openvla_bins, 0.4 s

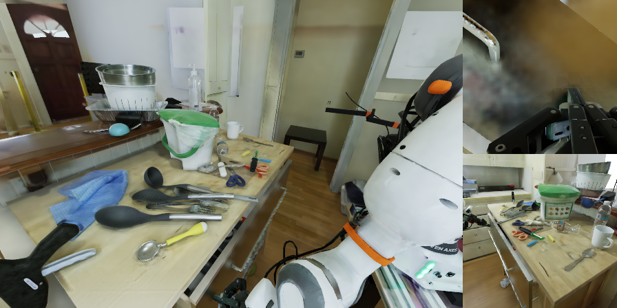R -35 386 493, -64 24 73, -23 85 -48, 0. Camera 440, 5 -89 -44

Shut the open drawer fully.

108 122 138 128 128 128 0
